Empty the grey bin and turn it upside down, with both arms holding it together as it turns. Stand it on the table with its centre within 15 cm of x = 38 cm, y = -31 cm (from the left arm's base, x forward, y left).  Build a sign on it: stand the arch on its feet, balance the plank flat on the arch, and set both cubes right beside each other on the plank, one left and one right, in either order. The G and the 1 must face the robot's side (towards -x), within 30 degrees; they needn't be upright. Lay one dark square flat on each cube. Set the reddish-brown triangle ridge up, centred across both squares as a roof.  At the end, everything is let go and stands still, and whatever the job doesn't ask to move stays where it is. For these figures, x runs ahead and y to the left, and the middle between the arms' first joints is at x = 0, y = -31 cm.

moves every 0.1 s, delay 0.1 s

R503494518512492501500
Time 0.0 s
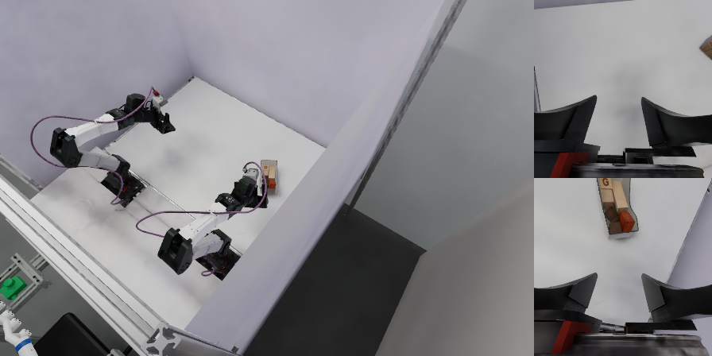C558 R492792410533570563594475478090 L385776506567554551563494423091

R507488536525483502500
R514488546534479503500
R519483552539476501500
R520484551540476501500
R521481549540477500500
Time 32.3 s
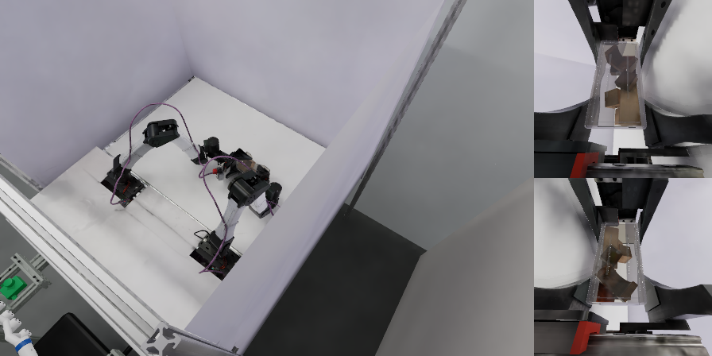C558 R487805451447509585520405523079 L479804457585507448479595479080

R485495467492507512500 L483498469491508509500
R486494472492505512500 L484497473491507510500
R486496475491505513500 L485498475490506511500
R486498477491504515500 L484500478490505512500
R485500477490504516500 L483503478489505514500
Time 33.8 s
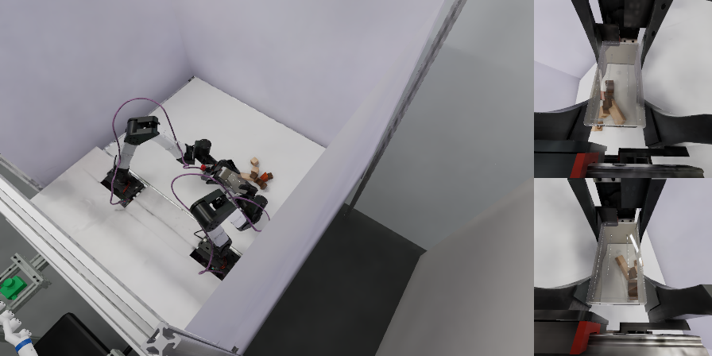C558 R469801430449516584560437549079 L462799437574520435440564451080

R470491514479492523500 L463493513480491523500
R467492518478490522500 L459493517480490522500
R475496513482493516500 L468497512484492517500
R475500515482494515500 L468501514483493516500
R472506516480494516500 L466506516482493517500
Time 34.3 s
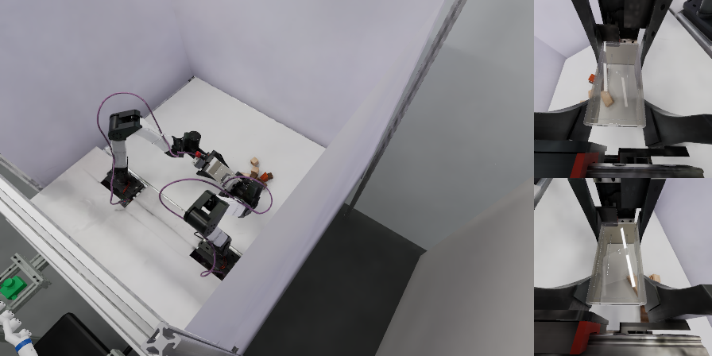C558 R458796437434518573563460567079 L450794443578523441437540433080

R476506514483495513500 L471508514484494514500
R478507518484496512500 L472508517485495513500
R480508516485497511500 L474509516486496511500
R480510518485497511500 L473511518486496511500
R485507514488498508500 L479509515488497508500
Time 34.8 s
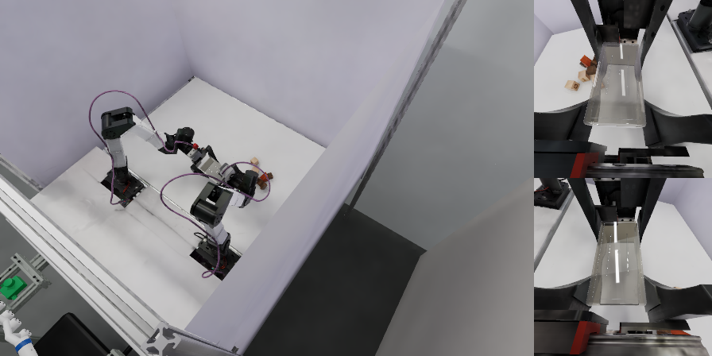C558 R448800444425521563561484578079 L439797449579526445440518422080

R489506511490499506500 L483508512490498507500
R491507509491499505500 L485509510491498506500
R492507510492499504500 L486509510492498505500
R493507509493499504500 L487509510493499505500
R495505508495500503500 L489508510494499504500
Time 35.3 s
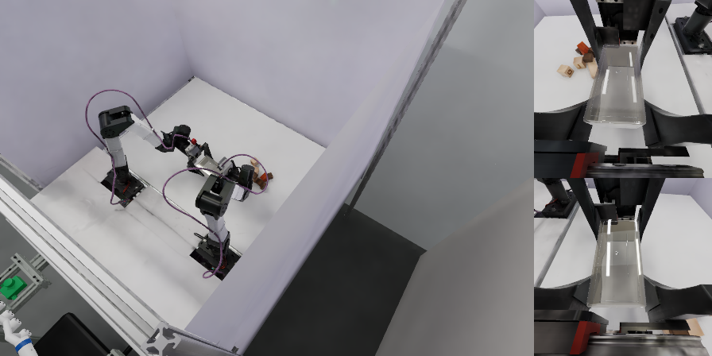C558 R443802447422522558559496581079 L434799453579526445442507419080

R495504508495500503500 L490508509495499503500
R495505507495500502500 L489510509495499504500
R495505507495500502500 L489510509495499504500
R497503506496500501500 L491509508496499503500
R499502504497500501500 L493508506496499503500
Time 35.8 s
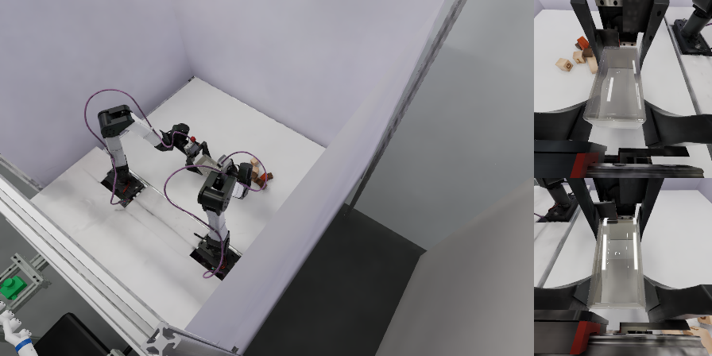C558 R441803449420521557558500581079 L432800455579525445442503418080

R500501502 L494508504497500503500
R501501502 L495508504497500503500
R501501502 L495508504498500502500
R501501502 L495508504498500502500
L496508503498500502500
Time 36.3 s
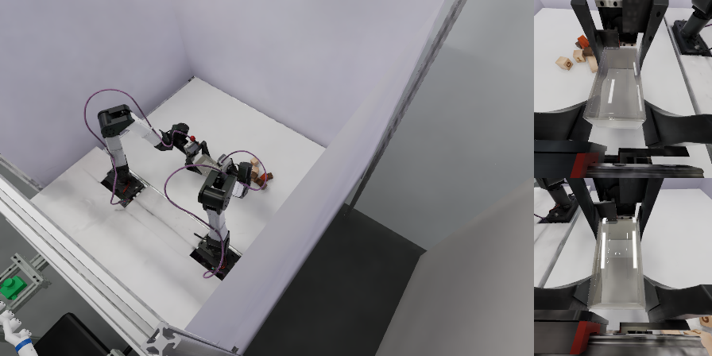C558 R440803450420522556558501582079 L432799456580524445443502418080

L496508501498500503500
R501503498 L497509500498500503500
R501502498 L497509500498500503500
R501502498 L497509500498500503500
L497507500499500503500
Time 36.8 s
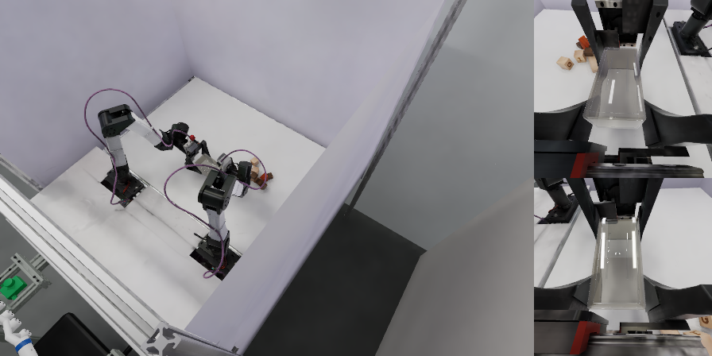C558 R440804450420522556558502581079 L432800456579524444442501418080

L497506500
L497506500
L497506500
L497506500
L497506500
L497506500
L497506500
L497506500
L497506500
L497506500
R501507499 L497514500
R502514499 L497520500
R502518498 L497524500
R502516497 L496522500
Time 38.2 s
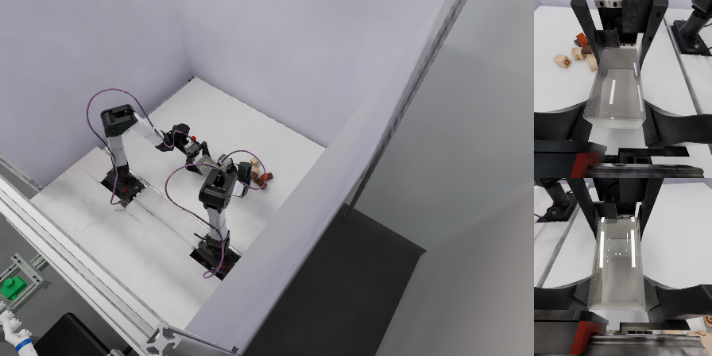C558 R440808450420524556558504581079 L432803456579524444442499418079

R502511497 L496517500
R502507497 L497513500
R502507496 L496513500
R502507496 L496513500
R502508496 L496515500
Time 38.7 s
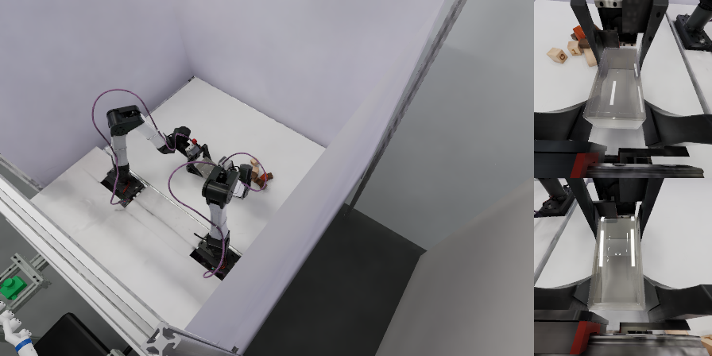C558 R440811450420524556558504581079 L432807456579524444442500418079

R503509496 L496516500
R502507496 L496513500
R502505495 L496510499
R502504494 L496508498
R502504494 L496507498
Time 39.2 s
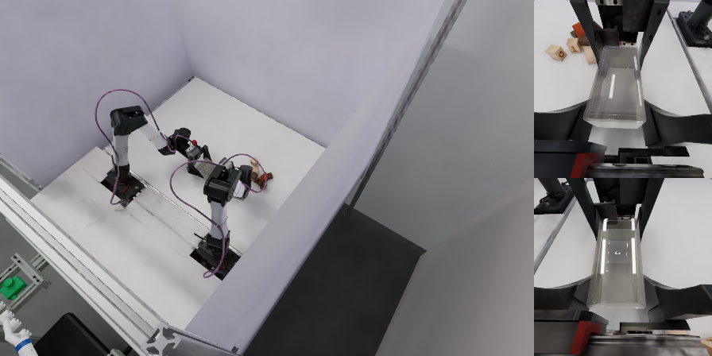C558 R440813451420523556558502582079 L432809457580523444443500418079

R502504494 L496507498
R502504494 L496507498
R502504494 L496507498
R502503494 L496507498
R502503494 L496507498499500503500
R502503494 L496507498499499503500
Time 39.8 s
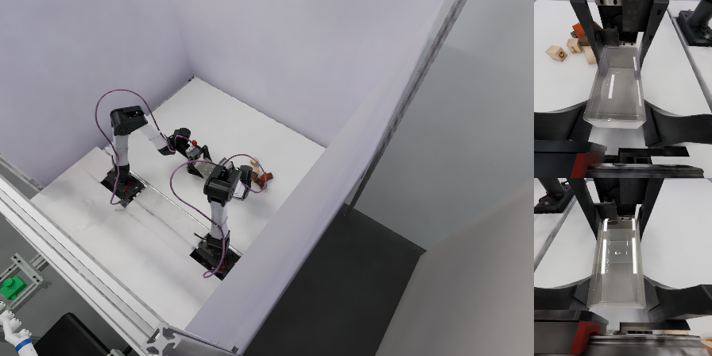C558 R440813451420523556558501582079 L432809457580523444442501418079

R502503494 L496507498499499503500
R502503494 L496507498499499503500
R502504494 L496507497499500503500
R502503494 L496507497499500503500
R502503494499501501514 L496507497499500504514
R502503494499501501512 L496507497499500504511
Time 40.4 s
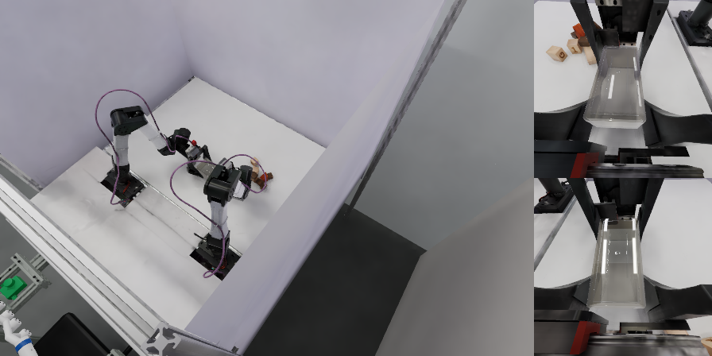C558 R441813450420523556558502581080 L432809457580523445443502418081

R502503495499500501510 L497506497499500503510
R498494503504498499500 L498504492498502503500
R496490507507497499500 L498503491498503502500
R497489507507497498500 L499502492498502502500
R502482504507497498500 L495494496498502501500
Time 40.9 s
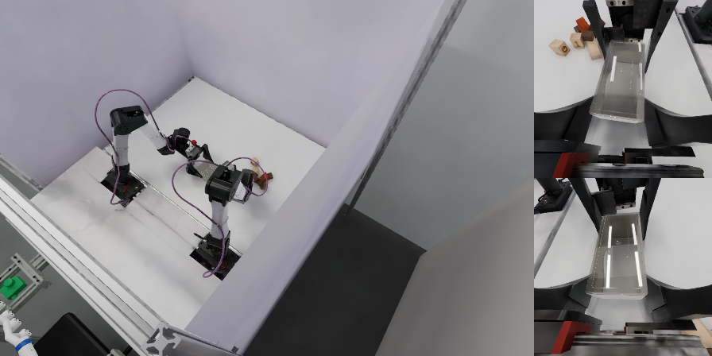C558 R442816447422525557561508579090 L431811459581525447445501416090

R507476500506498499500 L492486500
R516462494506498499500 L484472506
R523451489505498499500 L479456512
R526450485503501499500 L475447516500500497500
R523455480499504500500 L472450514500498498500
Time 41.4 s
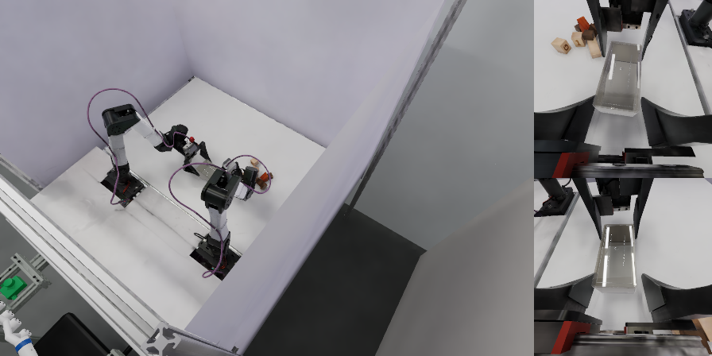C558 R449804447423524560562500579090 L426802462582526449447501415090

R518470479493510501500 L471462503498492500500
R518480482489516501500 L470472494497486501500
R522487488488520499500 L471480487496480502500
R526496490486524499500 L476480489497475502500
R530503492485527499500 L482478488498473500500
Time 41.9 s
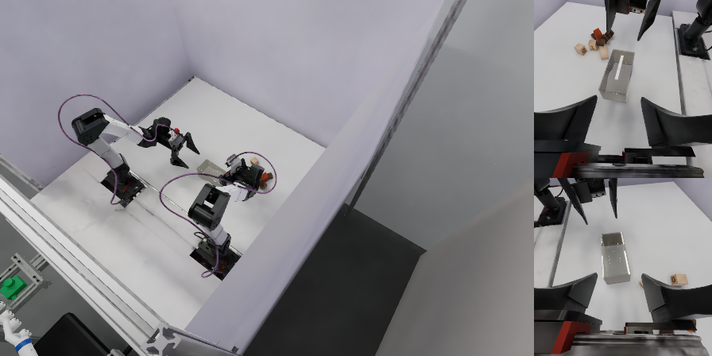C558 R457793442435529570574501567090 L414792460589526462460501408090

R532507494484528499500 L483479490498471499500
R534508495485529498500 L482484491497469500500
R535508496486529498500 L481488493496467501500
R536508496486530497500 L480489496496466502500
R537509496486530497500 L478491500496464503500
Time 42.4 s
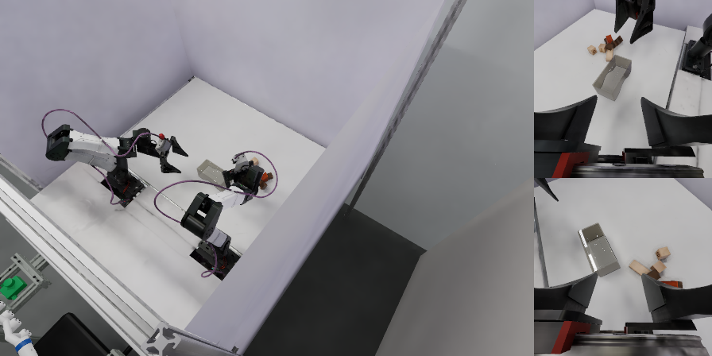C558 R468793442460542581591506542090 L407782449596522486485504401090

R538509496487531497500 L483498510496470504500
R539507497488531496500 L489504518497476504500
R530502498492523497500 L496505524498481504500
R529499499493522496500 L499499517498488501500
R527495501494519496500 L501494511498492498500
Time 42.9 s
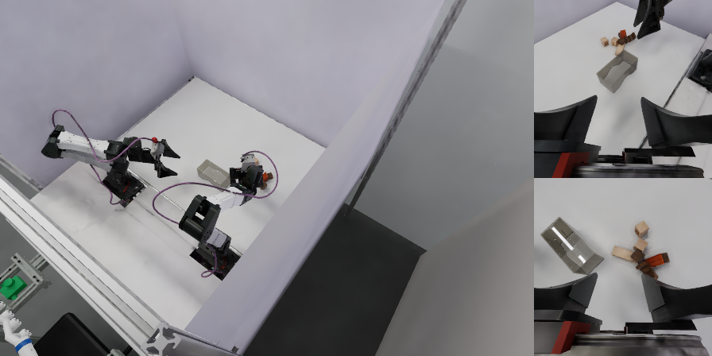C558 R478798439485556582599508512090 L402784450596528507506503400090

R527492502495519495500 L503491507498495497500
R522489504498514495500 L503490504498497496500
R519491503498513496500 L503490503499498496500
R517491503498512496500 L503490501499499496500
R518490504499512496500 L503490500500500496500
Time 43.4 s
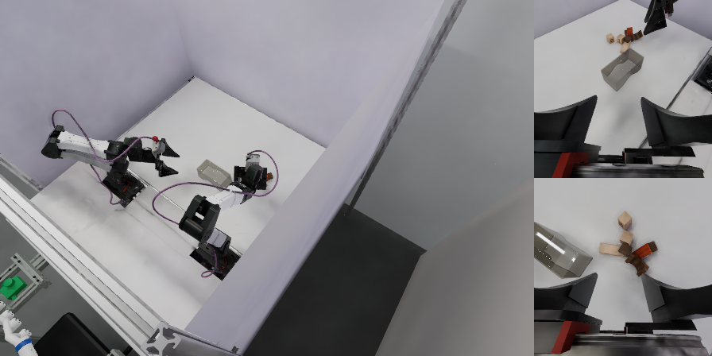C558 R484799438500562579600505496090 L402784452595528511511501401090

R518489505499511496500 L503490499500501496500
R518490504499511496500 L503491499500501497500
R517490504499511496500 L503492499
R514492504499509497500 L502494499
R510493504500506498500 L502495498
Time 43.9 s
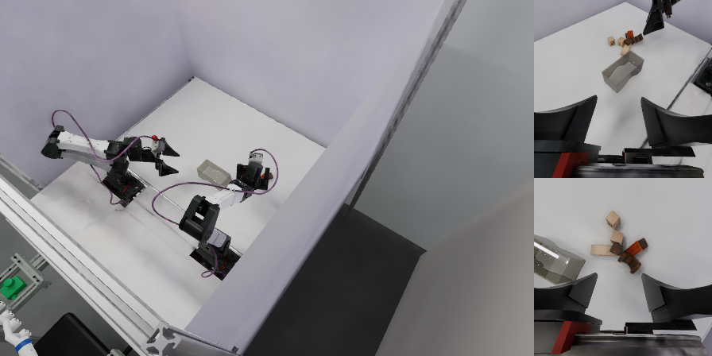C558 R488798438509564576599502486090 L402782452596526511511501401090

R508493504501504498500 L501498498
R507493505501503498500
R507492505501503498500
R507492505501503498500
R505492505502502498500
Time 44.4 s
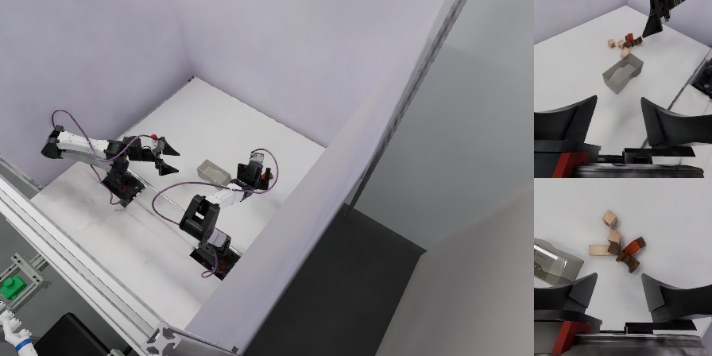C558 R489797439511564576599502484090 L403781452596525511511500401090

R503495503
R501499502
R501499501
R501498502
R501498502
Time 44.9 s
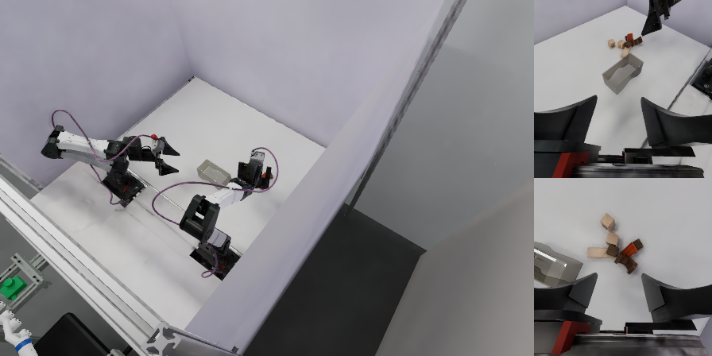C558 R489796439512564576599501483090 L403781452596525511511500401090

R501498502
R501498501
R501498501
hold
hold
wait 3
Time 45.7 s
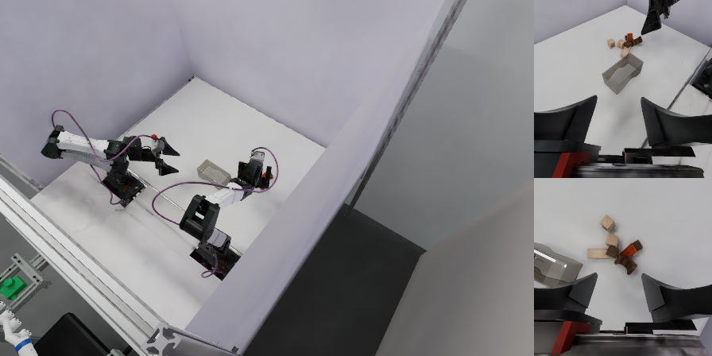C558 R489796440513563576599501483090 L403781452596525511511500401090

R501501500503510509494
R503501501506520517494
R503504500508529525489
R503509497509533529489
R503515492508536532489
R503518489508537534489
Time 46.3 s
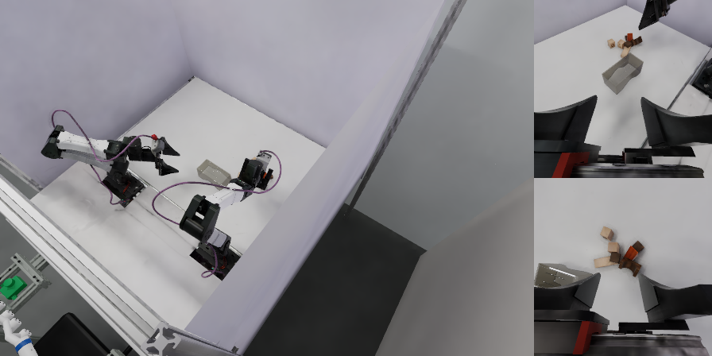C558 R490795441519560578587526458074 L403781452596525511511500401090

R503516489508537534489
R503515490508538533489
R503515490508538533489
R503515490509538533489
R504516489509538533489
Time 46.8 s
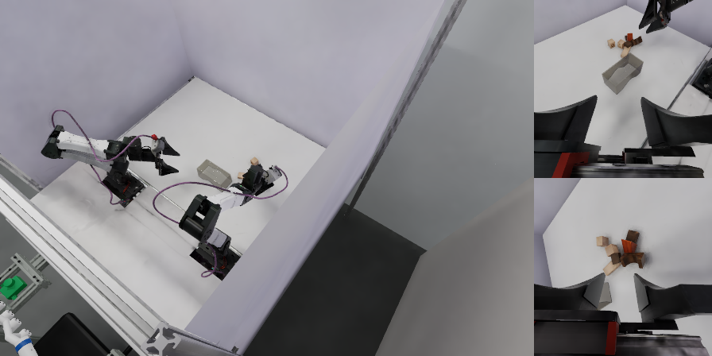C558 R490799439529562573547557433055 L403781452596525511511500401090

R504516489508538533489
R504516489508538533489
R504517489508538533493
R505520488507538533500
R505522488506538533500
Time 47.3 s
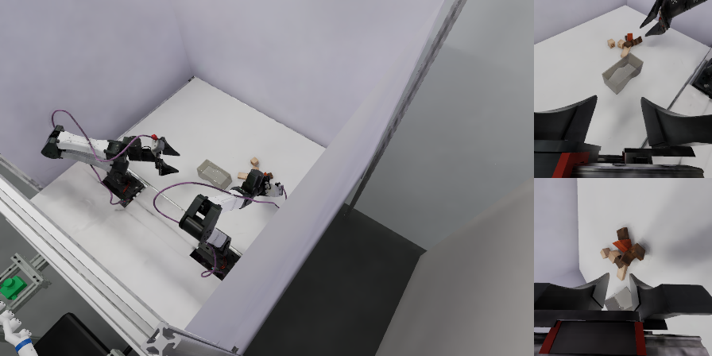C558 R491801438535566567493573432041 L403781452596525511511500401090

R505521490506536531500
R504521490505533529500
R504525492502525523500
R504529493499518517500
R502526493497511511500
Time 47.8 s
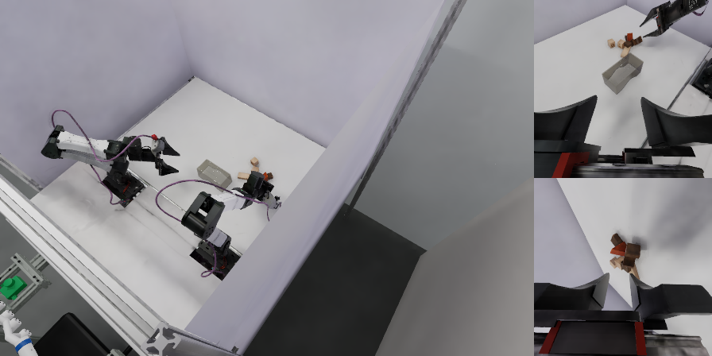C558 R493805439535571561451569448041 L403781452596525511511500401090

R502518492497507506500
R501510492498505503500
R501509492498503502500
R501510491497503501500
R500510491497502501500
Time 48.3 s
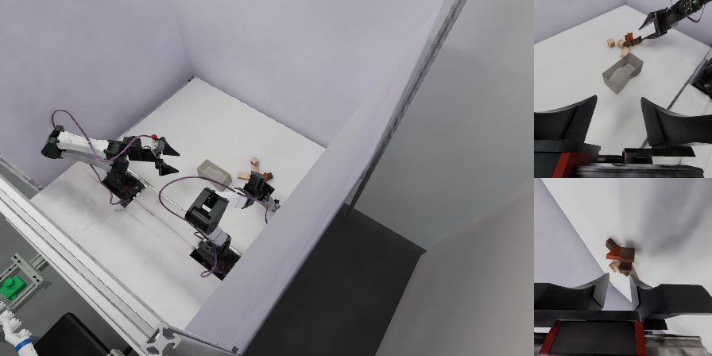C558 R494807439535572559446567450041 L403781452596525511511500401090

R499510491496502501500
R498509493497501501500
R499506496
R499504497
R499503498
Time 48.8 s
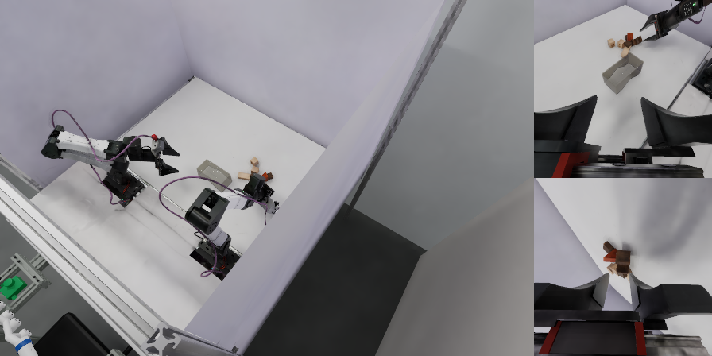C558 R494809438536574557444566450041 L403781452596525511511500401090

R499502499
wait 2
R501503499499501501500
R503504498498502501500
R504506498498503501500
R506506498498503501500
R505503499
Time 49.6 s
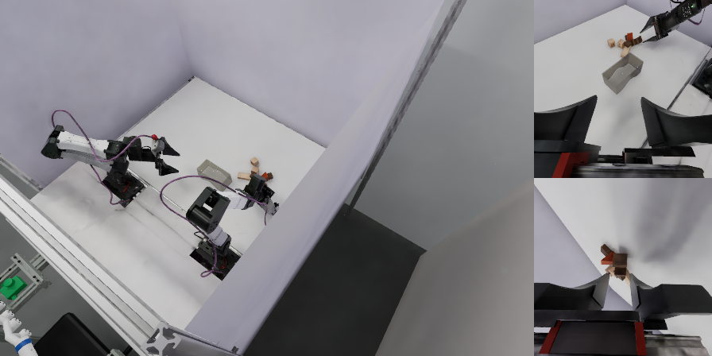C558 R494811437536576555443564449041 L403781452596525511511500401090

R504500501
R503497502
R502496503
R502496503
R502496503
R502496503
R502496503
R502496503
R502496503
R502497502
R501498501
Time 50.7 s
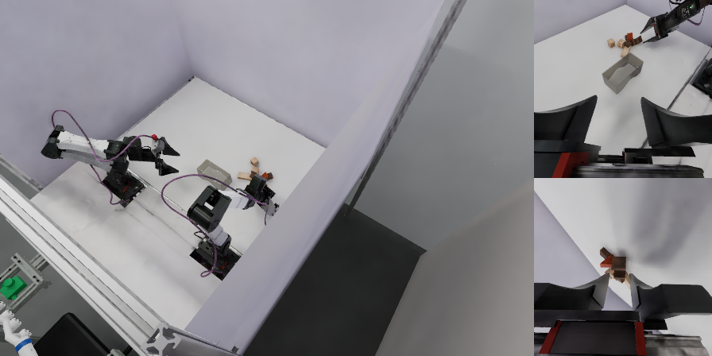C558 R495811437536576554442564449041 L403781452596525511511500401090

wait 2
R503504503
R505507505
R507509506
R507506507
R508503508503500498500
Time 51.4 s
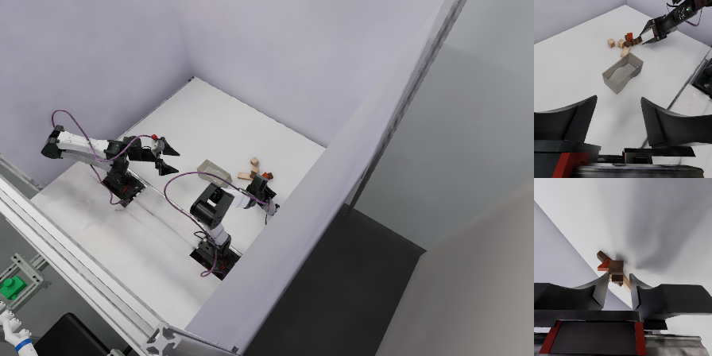C558 R497815437535578552440562448041 L403781452596525511511500401090

R507503508502499498500
R508502509503499498500
R507502509503499498500
R505499508503499497500
R503498506503499498500
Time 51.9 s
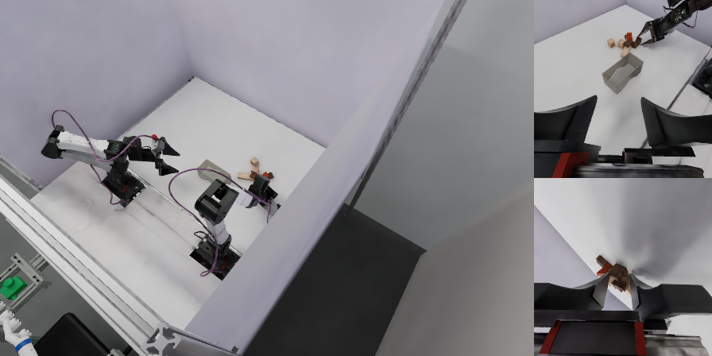C558 R499817439536577552440562449041 L403781452596525511511500401090

R501498504
R501498504
R501498504
R501498503
R500498503
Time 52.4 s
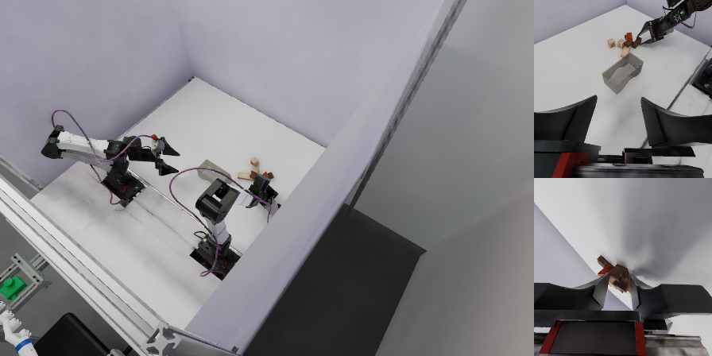C558 R499817439537577553440563450041 L403781452596525511511500401090

R500499502
hold
hold
R498501499
R498501499
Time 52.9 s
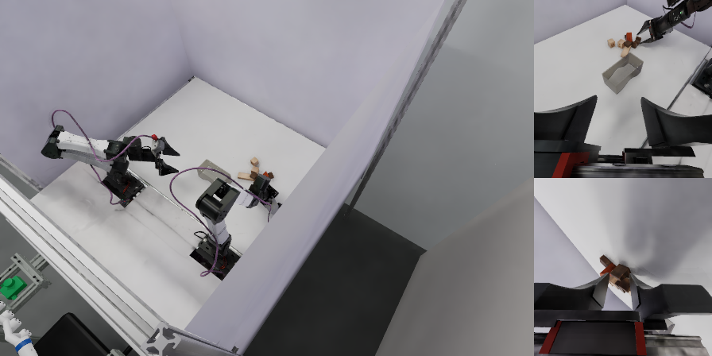C558 R500816440537575554441564451041 L403781452596525511511500401090

R497502499
R498502499499499500494
R498501499499499500494
R498502499499499500488
R498502499499499501488
R499501498499500501488
